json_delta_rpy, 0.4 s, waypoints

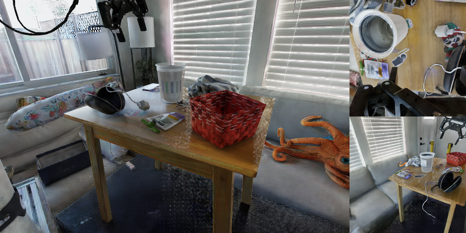R 420 92 234, 32 8 -95, -93 -18 -33, 88. Camera 102 -429 226, 62 68 -39, 73 -68 -2

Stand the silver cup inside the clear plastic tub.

{"arm": {"position": {"x": -23.7, "y": 0.2, "z": 2.8}, "rotation": {"roll": -0.6, "pitch": 0.8, "yaw": -1.5}}}
